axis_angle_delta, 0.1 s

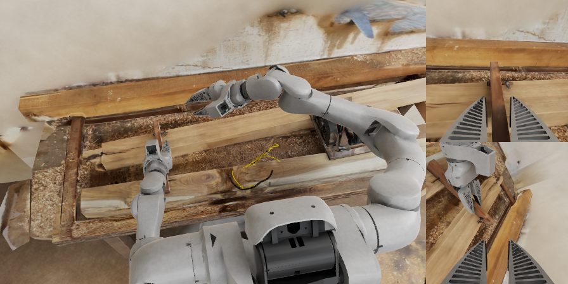R 563 100 309, 38 63 -67, 56 42 71, 39. L 550 247 107, 83 -4 -56, -1 -100 5, 42. Camera -115 138 1203, 51 -8 -86, -16 -99 0

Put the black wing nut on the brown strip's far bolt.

right position: 0.0 0.0 0.0; rotation: -0.99 0.08 -0.14 0.1; gripper: 4.1
left position: -0.5 0.2 0.1; rotation: 0.98 0.02 0.22 0.3; gripper: 6.0
